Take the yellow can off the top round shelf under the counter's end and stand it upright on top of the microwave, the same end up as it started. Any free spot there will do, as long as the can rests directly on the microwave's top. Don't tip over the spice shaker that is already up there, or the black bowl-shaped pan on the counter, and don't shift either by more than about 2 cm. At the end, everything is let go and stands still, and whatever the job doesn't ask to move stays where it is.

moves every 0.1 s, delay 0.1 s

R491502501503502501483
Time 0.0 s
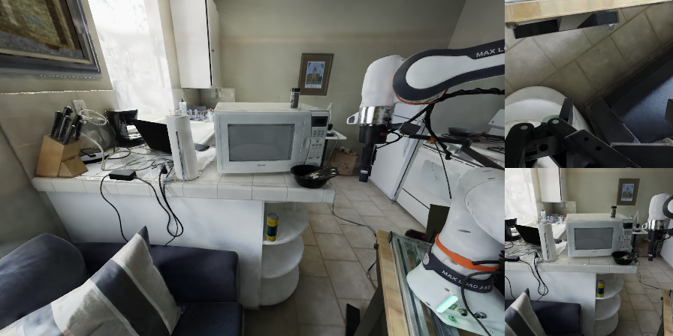C525 R590569378497598480437482424087e682490314

R482504502506504503483
R463508503512507505486
R449512503516510507495
R439516503518512508500
R436518503519513508500
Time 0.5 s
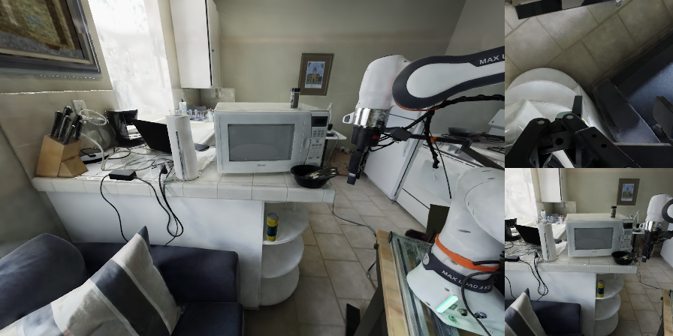C525 R577571380490599495433490427069e680489313

R436522505519514509500
R436524506519514509500
R438528508519514509500
R441531511519514508500
R444536516520514508500
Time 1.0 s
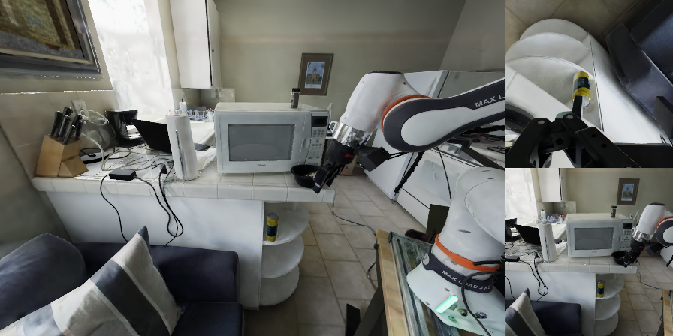C525 R553579380478595523422498437069e667485313

R446540518521514508500
R452542518519513507500
R457543516516512507500
R463541515514511507500
R467539515513510508500
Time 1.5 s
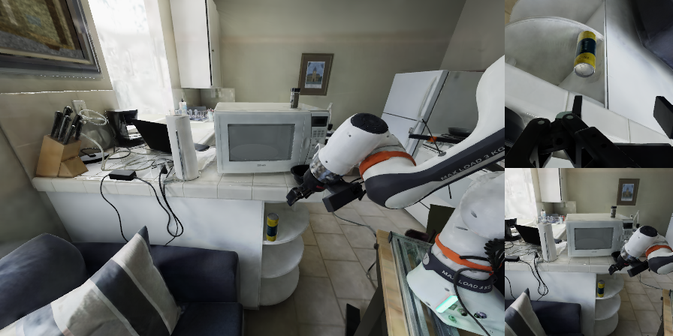C525 R537595385476583550413505451069e641483308

R472539515514510508500
R477541516515510508500
R485548521520512508500e419574425
R492554526525513507500
R500559531529513507500
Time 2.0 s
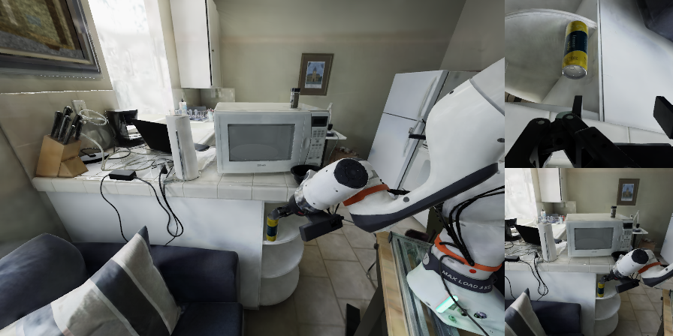C525 R529612386476574563407500464069e615496296

R504560535531513507500
R504560539531513508500
R500559542531512509500
R495559544524507507500
R493560546517503504500
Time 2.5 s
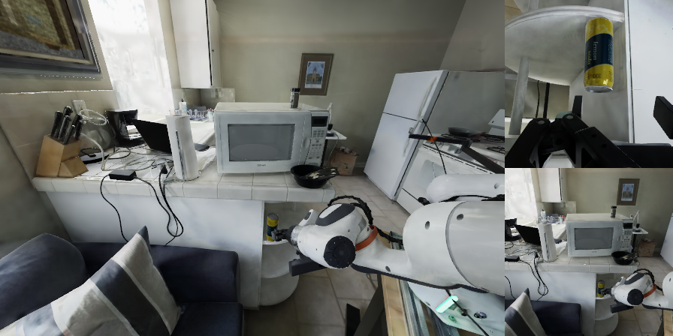C525 R534636393483552584402500480069e599532274

R490551548510501502500
R487543546505500502500
R486529539
R486520530
R488513518
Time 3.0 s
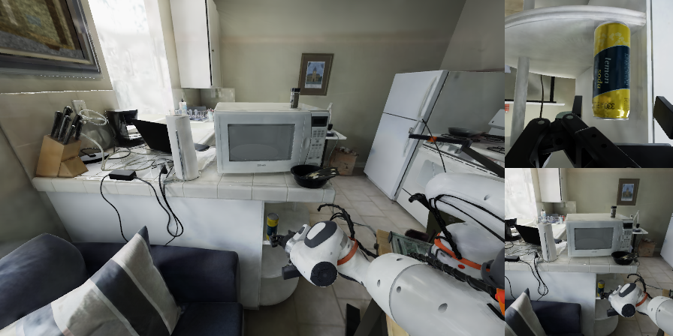C525 R533650407484544588402501482069e591557274

R491509509
R493507505
R495506503
R496506504
R496505504
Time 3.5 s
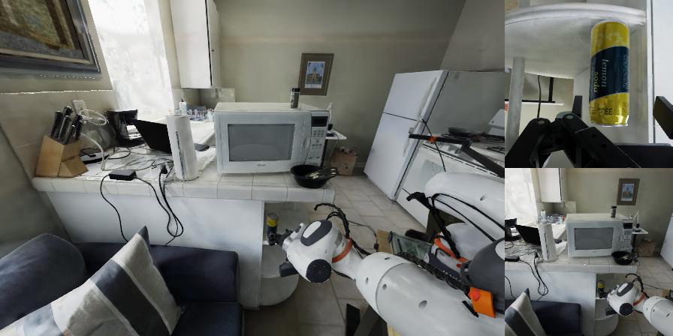C525 R531651409484544588402501482069e588561276

R497505504
R498504504
R499503503
R499501501
hold
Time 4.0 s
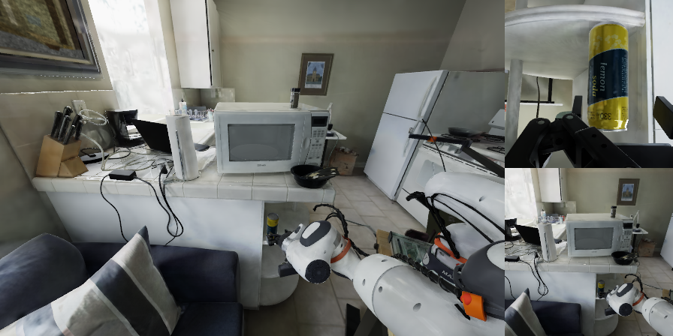C525 R531652410483544588402500481069e588562276

hold
hold
hold
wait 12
R502499500
R502499501
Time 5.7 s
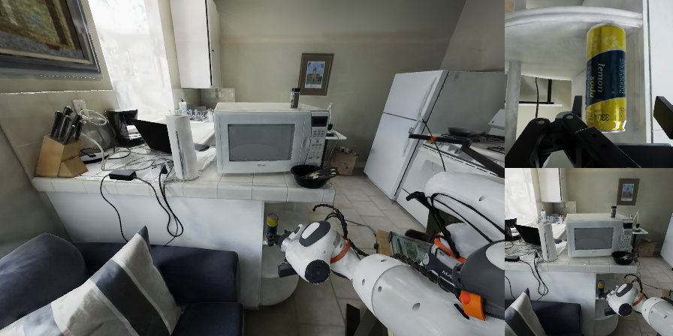C525 R530652410483544588402499481069e588563277

R502498501
R501503505
R500507508
R498517518
R497527528
R493528540
R489526547
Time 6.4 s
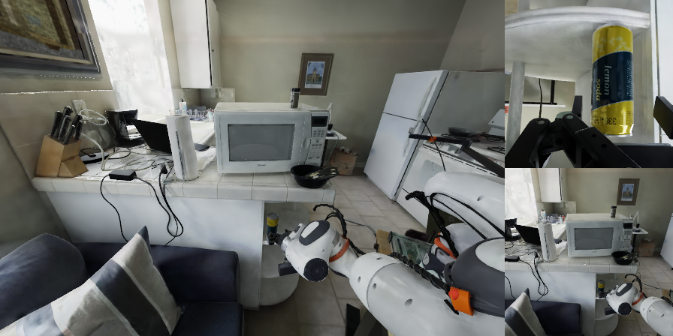C525 R531655414485545588401500483069e585565279

R488520540
R487516536
R485511531501497500500
R486508523502497500500
R487507519501497499500
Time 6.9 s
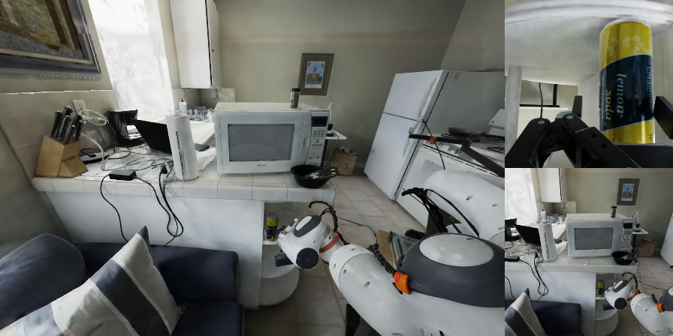C525 R530658426486545588401499484069e579571287

R489507517501497499500
R491507514501497499500
R492507512501496499500
R493507509501496498460
R494507508501497498460
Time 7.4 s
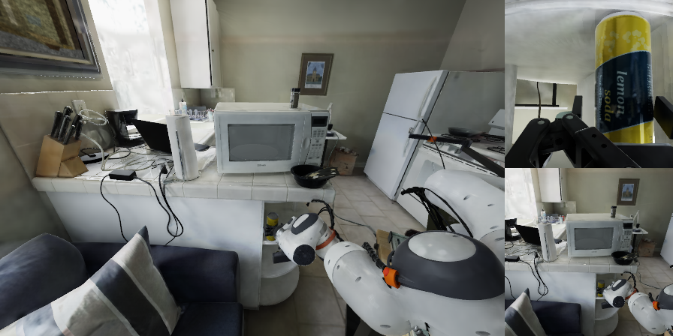C525 R529658428485544588401499484067e577572290

R494507508501497498460
R495507508501497498460
R496507507501497499460
R496507506500498499460
R497507503500499499460
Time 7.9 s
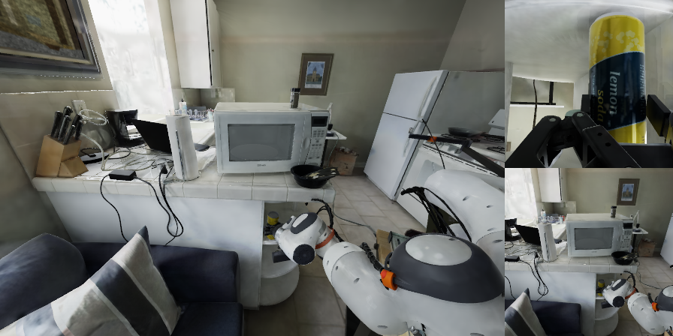C525 R528658430484543589402500482056e577574290

R498507500
R499507498
R500507497
R500507497
R500502496
R500498495
R501493489
R502489483
R503489483
R503489483
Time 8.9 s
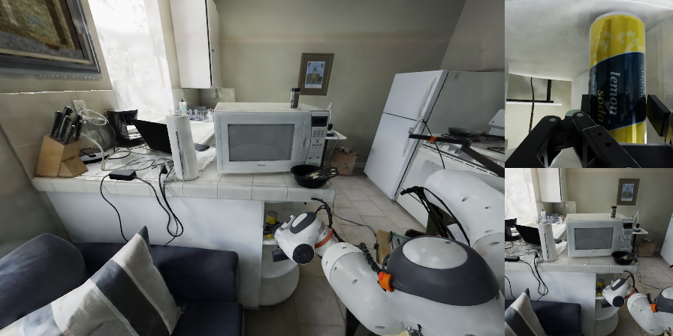C525 R527658430483543589402501481056e577576291

R505489486
R507489488
R508489490
R508489490
R507489490
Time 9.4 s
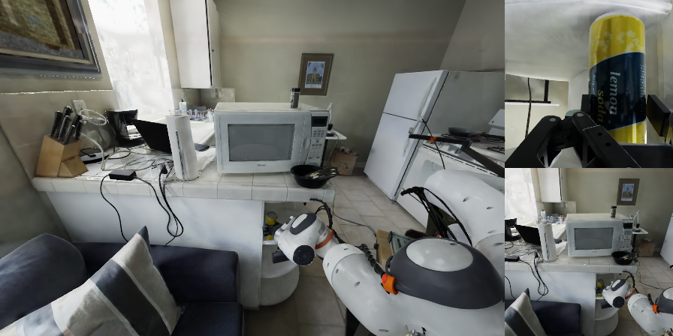C525 R527658428482543588402501480056e578574290

R506490493
R504493496
R503495500
R501497503
R499498504
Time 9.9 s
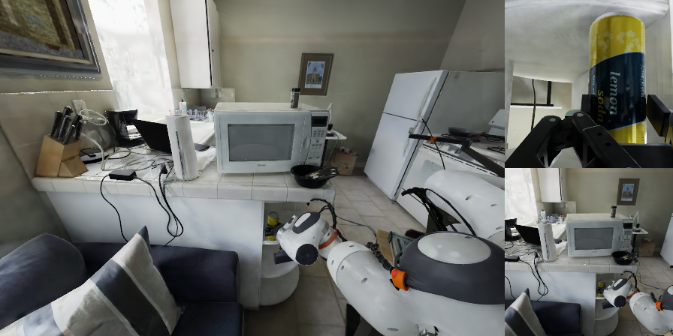C525 R529656425484545588402500482056e579570288

R497499504
R496499503
R496500502
R496500502
R496501501
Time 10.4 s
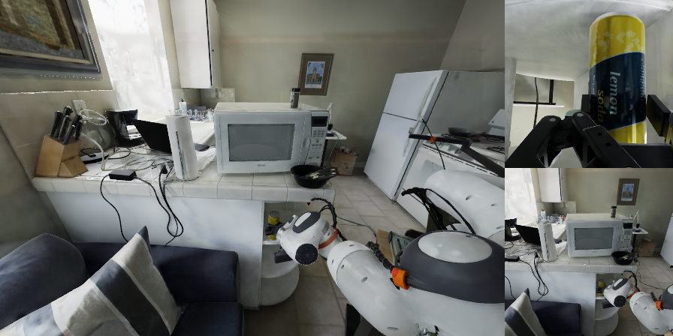C525 R529655426484544588402501482056e578570288

R496501501
R497502502
R498501502
R499501502
R500501503
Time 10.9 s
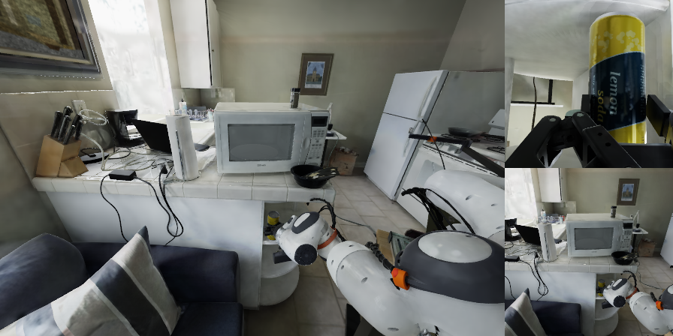C525 R528655426484544588402501482056e578570288

R500501503
R500501502
hold
hold
hold
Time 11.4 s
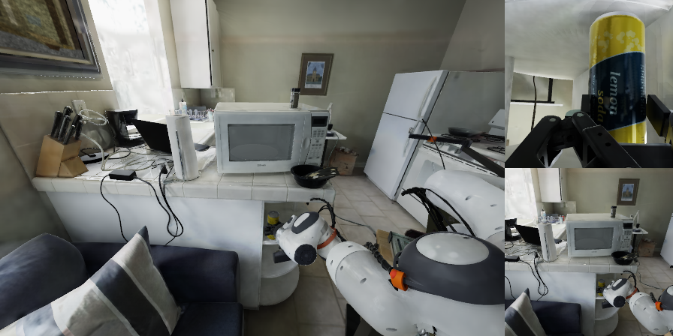C525 R528656427484543589402501482056e578571288

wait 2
R503500500
R506500501
R507500502
R510500503
R512501503
R511501502
R512502501
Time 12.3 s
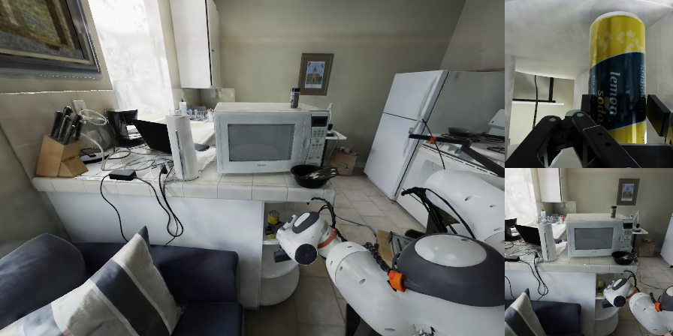C525 R530656428484543589402501482056e578572288

R513503501
R511502500
R511504499
R511506499
R510508498
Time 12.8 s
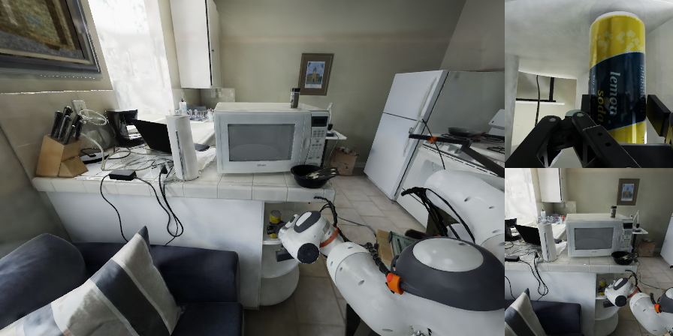C525 R531656429484543589402501482056e579574289

R509509498
R507510497
R505510497
R503510497
R502511497
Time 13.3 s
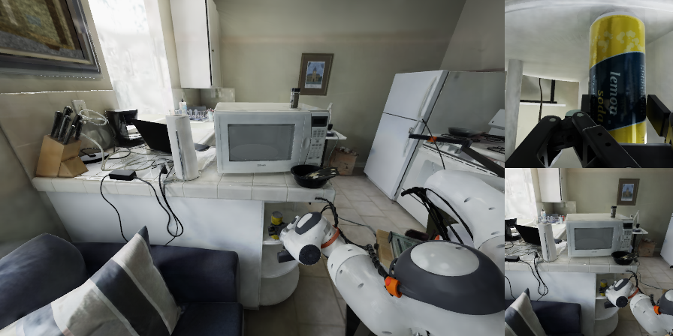C525 R533658429485543589402502482056e579576289

R502514496
R502516496
R502516496
R500500500500500500490
hold
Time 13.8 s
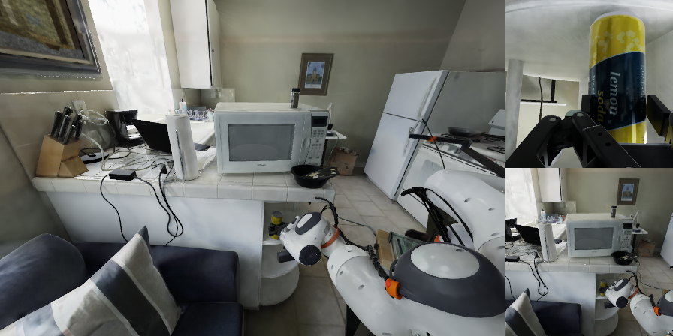C525 R533658430485542589402501482056e579576289

hold
hold
R500500500500500500518
R500500500500500500518
R500500500500500500518
R501501499500500500512
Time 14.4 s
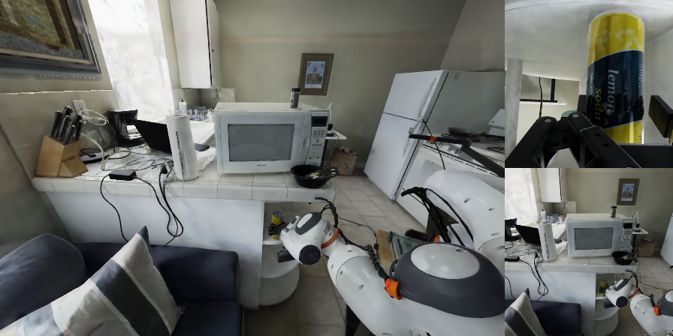C525 R533658430484542589402501482070e579576289

R502503499
R503504498
R503504498
R503504498
R503503499
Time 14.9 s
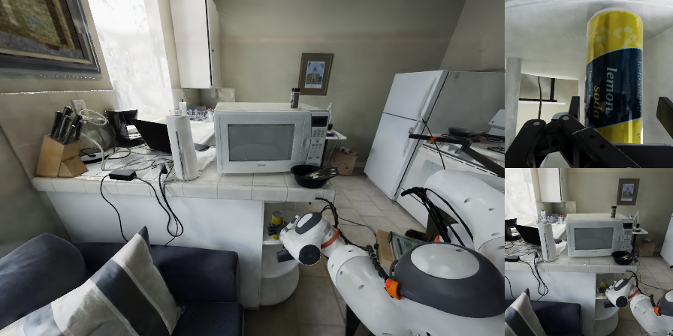C525 R533658430484542589402501482074e579576289

R502501500
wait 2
R500500501
R500501503
R499501506
R498501508
R497501510
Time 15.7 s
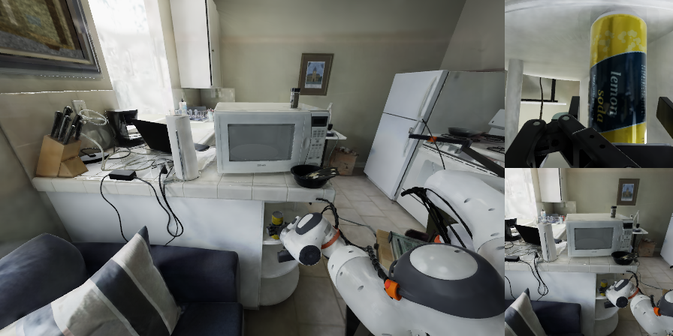C525 R534658431485542589401501483074e579577289

R495502509
R492502509
R490501510
R490501508
R490501506
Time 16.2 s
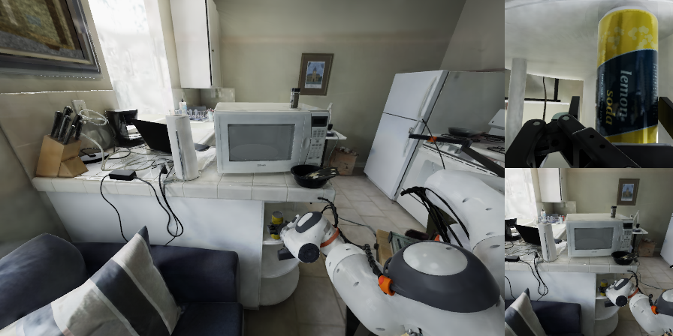C525 R535658433486542590401502484074e578577291

R491501504
R491501502
R491501502
R491501501
R492501502
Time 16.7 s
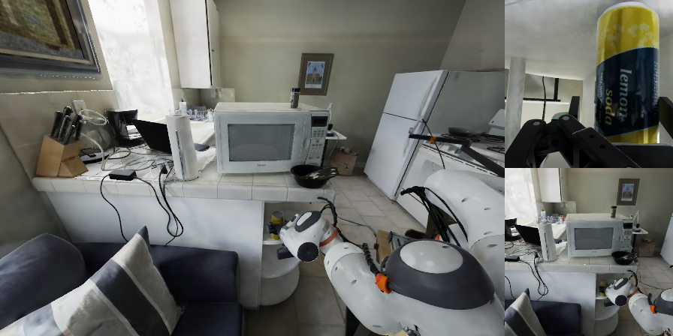C525 R534659434486542590401501484074e578578292

R495501502
R498501501
hold
hold
hold
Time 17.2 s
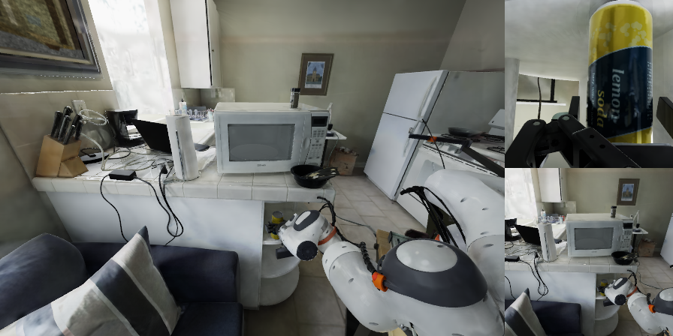C525 R532659435484542589402501482074e577578292

hold
R501500499500500500460
R501500499500500500460
R501500499500500500460
R501500499500500500460
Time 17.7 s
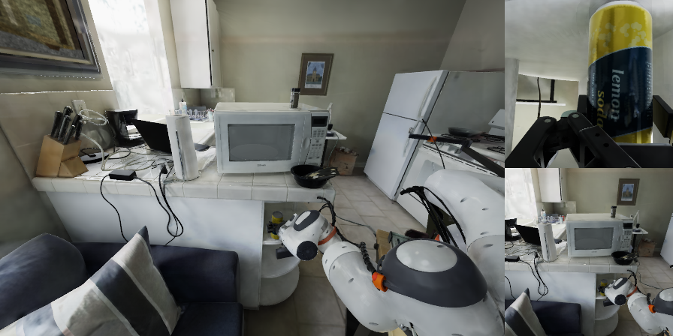C525 R532659435484542589402501482058e577579292

R501500499500500500460
R501500499500500500460
R501500499500500500460
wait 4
R501495498
R501491497
R502486491
R504482486
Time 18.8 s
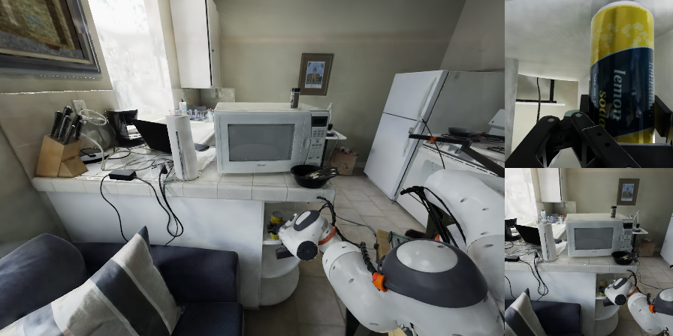C525 R532659433484543589402501481058e578578291

R504482488
R505483491
R505485496
R505487499500503500490
R505488501500503500490
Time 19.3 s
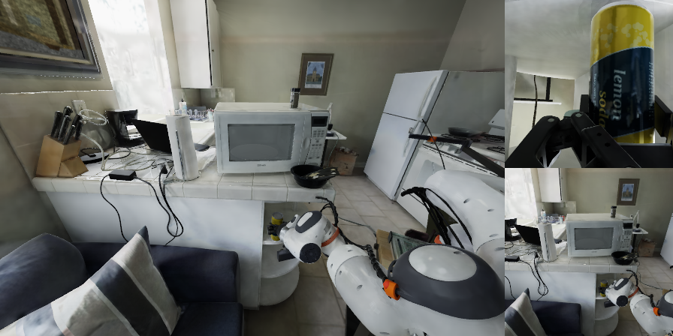C525 R532657431483542589402502480058e579577289

R504488501500503500490
R504490501
R503493500
R502497500
hold
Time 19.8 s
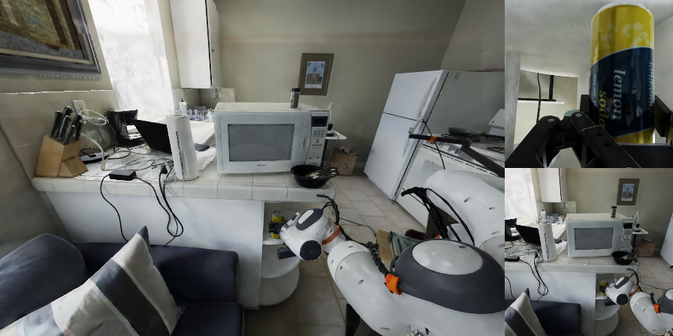C525 R533654431484543589402501482058e579574289

hold
R500502502
R500502502
R500502502
R499502501
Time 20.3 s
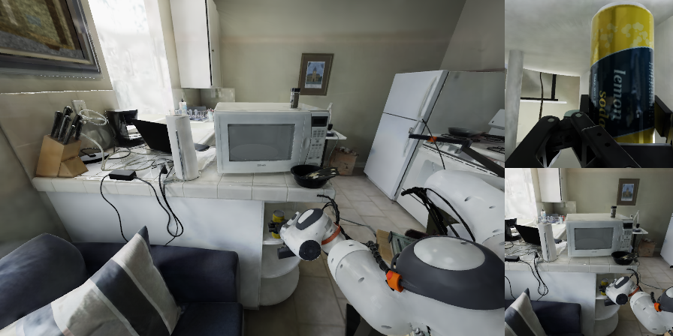C525 R533654431485542589402502483058e579573288

R499502500
R498502500
R498502500
R500501488
R502499476
R500491452
R500481432
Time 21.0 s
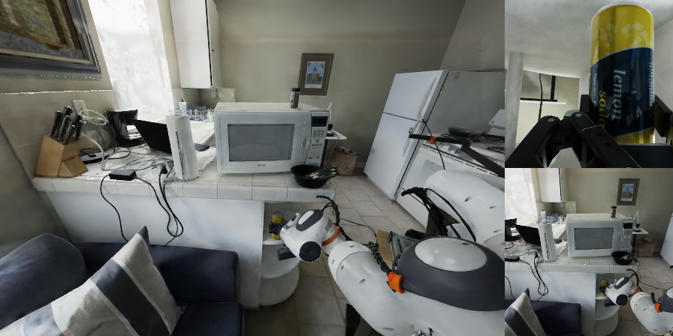C525 R533655427485543589402503482058e581570285

R492465423500502502490
R486453423499504502490
R478441439497506501490
R471433456496507500490
R467427475495508500490e509415509
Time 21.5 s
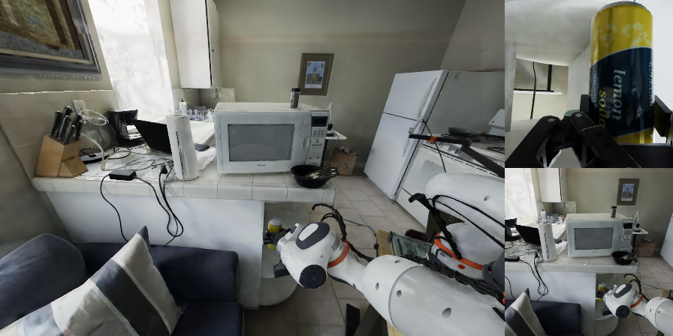C525 R522639402485539591401501483058e592552274

R464425487495508500490e504424518
R464424494495507500490
R465425496496507500490
R470423498496506500490
R474421500496506500490
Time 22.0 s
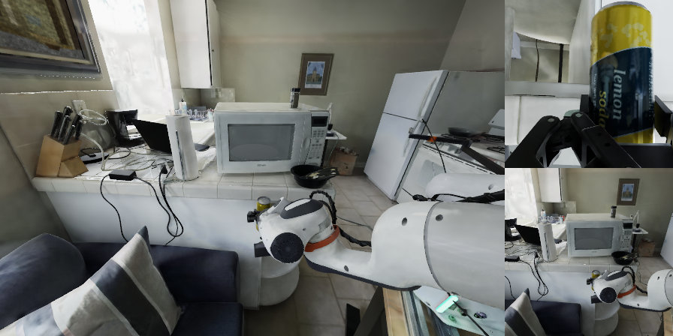C525 R510608401493541591400501492058e595528278

R480418501497503500490
R485416502497501500490e520460512
R491416502e524463509
R495416503
R498417504
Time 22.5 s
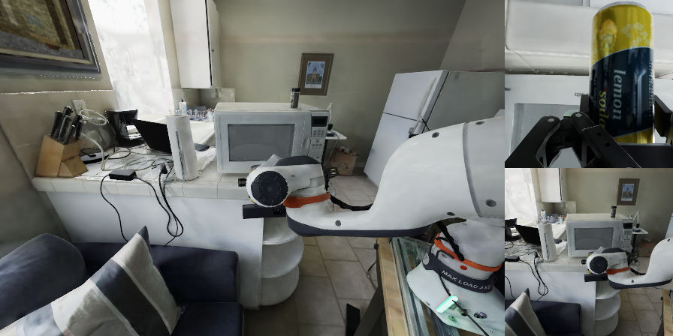C525 R506573407497543590400501496058e601511285

R499417505
R500416508
R501415510
R501415513e520475515
R501415515e517477516
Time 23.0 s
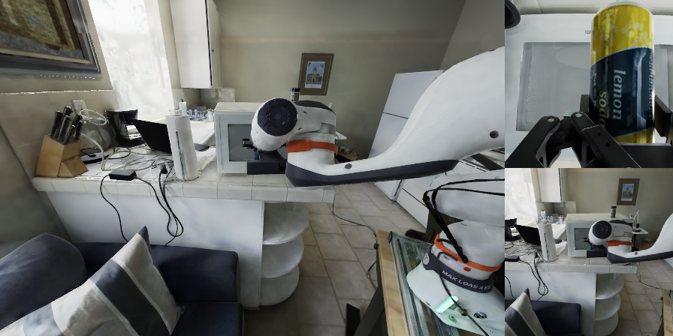C525 R510545414498544590400501497058e608502289

R500415518
R500415520
R499416524
R498417528501497501490
R496420536501497501490
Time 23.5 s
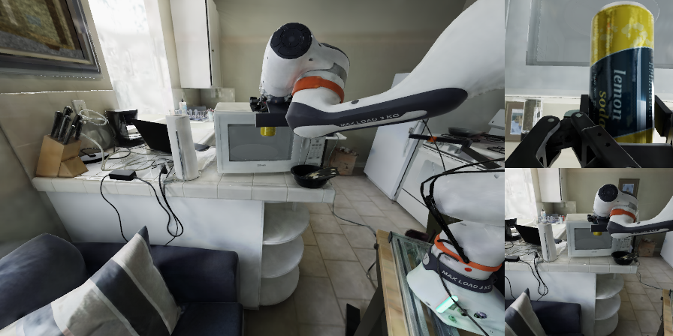C525 R516516426498545589400501498058e612494298

R495422543501497501490
R493429553501497501490
R491435560502497501490
R487449567502497501490
R482461571501496502490
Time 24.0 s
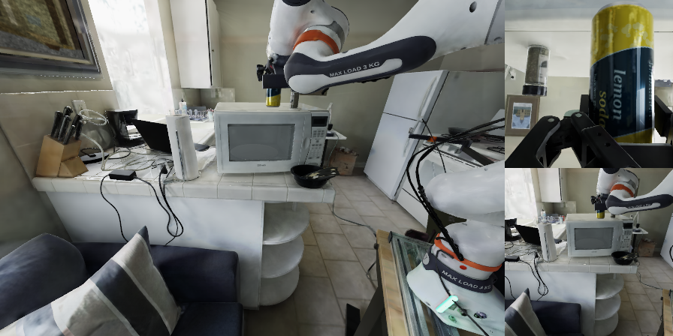C525 R521495450500545589400502499058e610488314

R479478571501496502490
R476489569502495502490e472507558
R474501556504495502490
R472511543504495502490
R469515523504496502490
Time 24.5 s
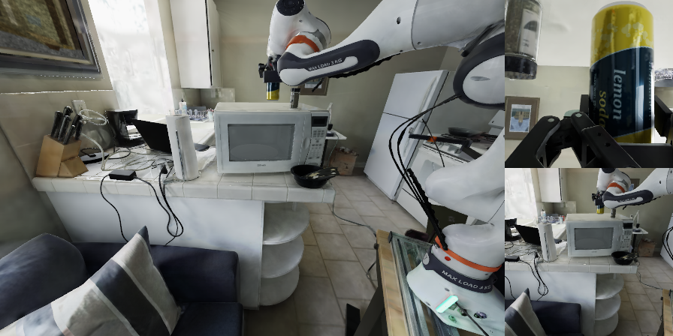C525 R524495479499547589400501499058e604487334

R468514511504496502490
R468505501504496501490
R470499496504496501490
R472495494504497502490
R473492494504497502490
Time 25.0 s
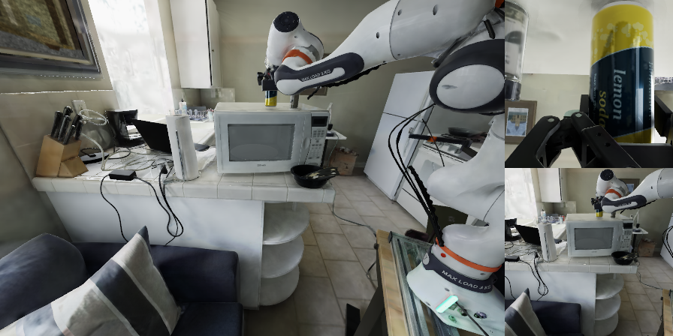C525 R522501483499547588400502498058e600489338

R474491494504497502490
R474492494505497502490
R477494495504497501490
R485497497503498500490
R493498500
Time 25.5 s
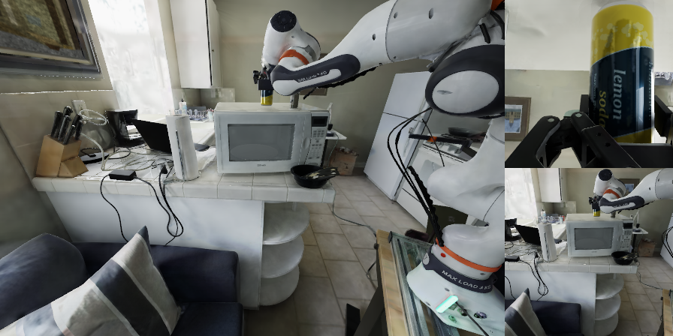C525 R516500481496544590400500495058e598490338

R500498502
R503497502
R503498501
R502499499
R501500498
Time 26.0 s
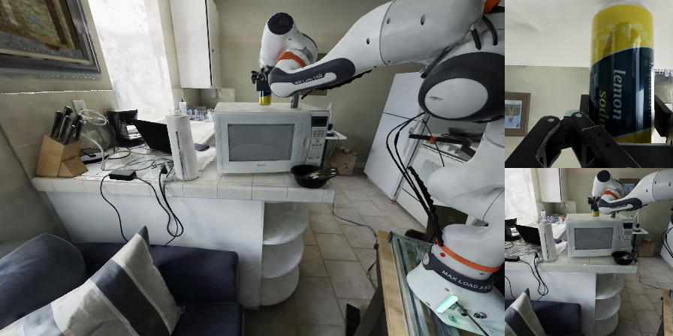C525 R515499482496543590400501495058e597491338

R500500497
R500500497
R500503497
R500507498
R501509498
R501512498
R501515498
R501515498
R501516498
R501516498
